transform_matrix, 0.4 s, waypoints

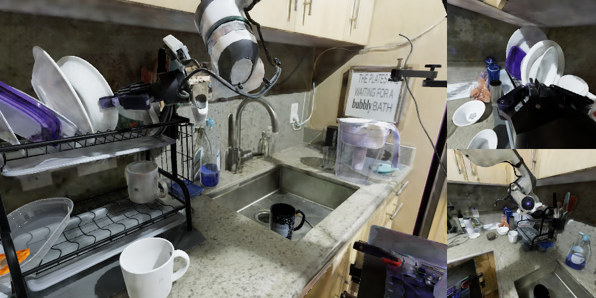R 711 231 396, 65 74 -18, 76 -62 19, 8. Camera 221 576 470, 49 -82 -30, -86 -52 2
matrix: -0.027 0.758 0.651 0.711 0.260 -0.624 0.737 0.231 0.965 0.189 -0.181 0.396; gripper: 0.008

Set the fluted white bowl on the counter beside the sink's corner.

matrix: -0.158 0.754 0.638 0.638 0.238 -0.598 0.766 0.225 0.958 0.273 -0.085 0.430; gripper: 0.000
